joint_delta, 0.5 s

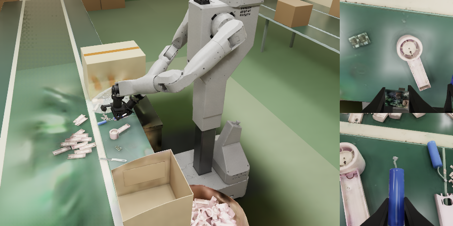R joints -14 -34 49 80 -55 -16 -28, 600 -179 82, 73 7 -68, 10 -99 0, 19. L joints 63 14 -94 -60 139 28 -59, 652 -38 176, 13 0 -99, 8 -100 1, 27. Torso joints -107. Base. Camera 929 1573 1307, -31 -77 -56, -93 37 0

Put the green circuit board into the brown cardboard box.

R484522507437508518531481 L503581498430502500500473 T524 B500500500
